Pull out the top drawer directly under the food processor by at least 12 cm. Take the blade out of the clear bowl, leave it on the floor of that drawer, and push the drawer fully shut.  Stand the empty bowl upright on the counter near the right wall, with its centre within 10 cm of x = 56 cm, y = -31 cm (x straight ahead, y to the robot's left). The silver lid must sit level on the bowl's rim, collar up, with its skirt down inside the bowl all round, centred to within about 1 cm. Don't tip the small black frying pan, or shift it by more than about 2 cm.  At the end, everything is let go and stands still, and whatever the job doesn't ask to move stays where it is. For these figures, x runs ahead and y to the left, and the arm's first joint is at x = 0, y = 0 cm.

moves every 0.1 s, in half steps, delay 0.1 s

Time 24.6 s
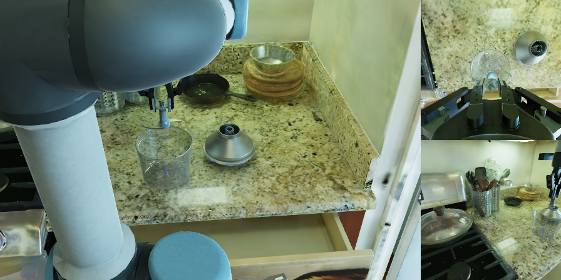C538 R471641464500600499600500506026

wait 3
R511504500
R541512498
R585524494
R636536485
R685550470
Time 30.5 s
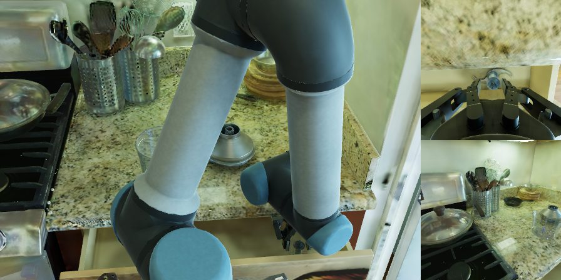C538 R549713426500600500600500505043

R501488499
R503476497
R504464496
R504456496
R506452494
R506450494
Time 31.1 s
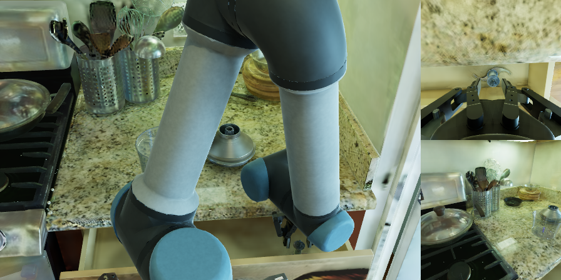C538 R549710425500600500600500505043

R506448494
R506452494
R510458487503500500500
R514462480506500500500
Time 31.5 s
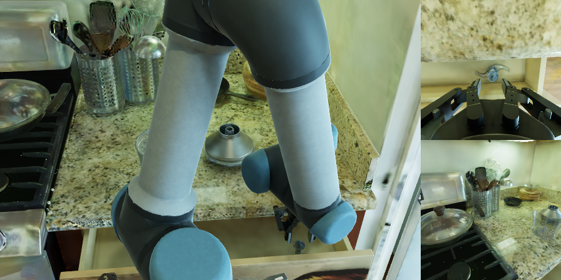C538 R549704425499600500600501505043

R517466472508498500500
R520468466508498500500
R520470463510498499500
R518470462511498500500
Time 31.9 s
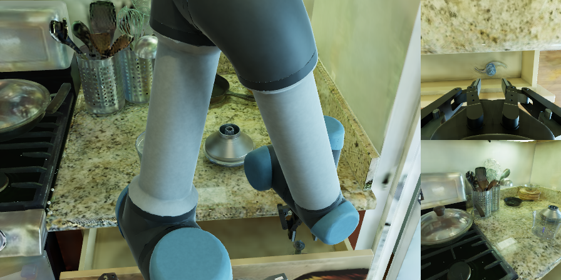C538 R551700422499600502600500505043

R518472462511498500500
R520478460511498500500
R520484458511498500500
R520490458513496501500
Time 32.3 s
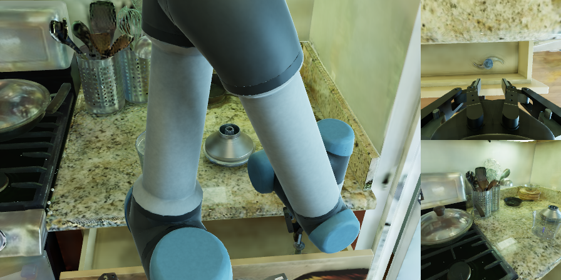C538 R553697417499600507600500506043

R521494456513496501500
R521496456513496501500
R521498456514496500500
R521498453514496500500
